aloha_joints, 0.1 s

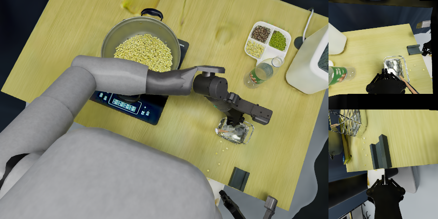R joints -5 77 -99 -93 112 -31 40, 48 -280 -23, 47 61 -64, -14 -67 -73, 3. L joints -51 6 81 -81 -31 44 -29, 313 -227 94, -5 -64 -76, -100 8 0, 2. Camera 133 -8 887, 14 6 -99, 37 -93 0
[-0.897, 0.097, 1.422, -1.421, -0.534, 0.772, -0.500, 0.03, -0.081, 1.351, -1.723, -1.619, 1.951, -0.539, 0.694, 0.05]

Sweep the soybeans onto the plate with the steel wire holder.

[-0.885, 0.103, 1.421, -1.449, -0.535, 0.788, -0.482, 0.00, -0.081, 1.354, -1.721, -1.619, 1.952, -0.536, 0.693, 0.00]
